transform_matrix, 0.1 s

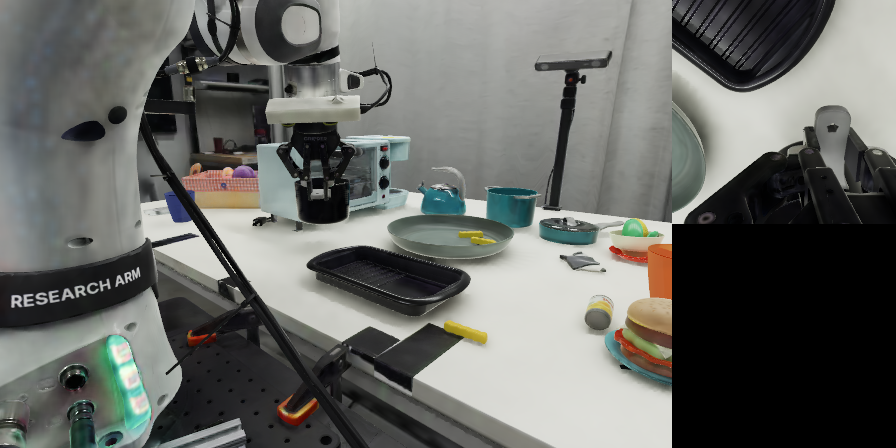R 401 148 132, 15 15 -98, -69 72 1, 24. Camera -61 -379 253, 67 70 -25, 72 -70 -3
matrix: -0.709 -0.689 0.152 0.401 -0.672 0.725 0.154 0.148 -0.216 0.007 -0.976 0.132; gripper: 0.024

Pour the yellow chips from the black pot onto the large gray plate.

matrix: -0.714 -0.684 0.152 0.402 -0.667 0.730 0.151 0.148 -0.214 0.007 -0.977 0.133; gripper: 0.000
